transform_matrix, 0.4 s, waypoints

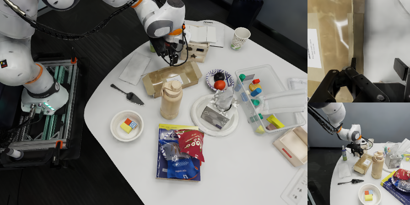R 591 190 78, -2 0 -100, -31 95 1, 71. Camera 468 -508 918, 3 46 -88, 100 -6 0
matrix: -0.952 -0.306 -0.018 0.591 -0.306 0.952 0.000 0.190 0.017 0.006 -1.000 0.078; gripper: 0.071

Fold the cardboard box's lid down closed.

matrix: -0.954 -0.301 0.003 0.596 -0.301 0.954 -0.001 0.194 -0.003 -0.002 -1.000 0.064; gripper: 0.070
